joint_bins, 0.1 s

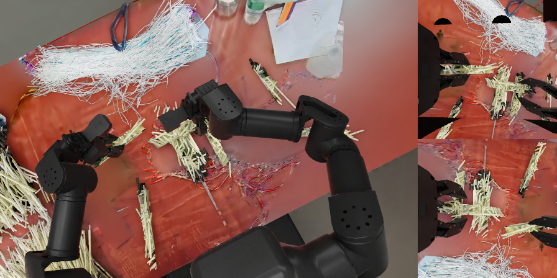R joints -46 -30 63 -96 24 53 82, 459 -83 79, -2 16 -99, 100 9 -1, 64. L joints -43 37 -46 -88 -14 44 -75, 505 168 90, 7 -33 -94, -98 -20 0, 25. Camera 201 -15 1264, 15 -8 -99, -46 -89 0

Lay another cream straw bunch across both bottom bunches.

123 118 130 130 125 103 133 155 130 125 123 118 124 137 128 0
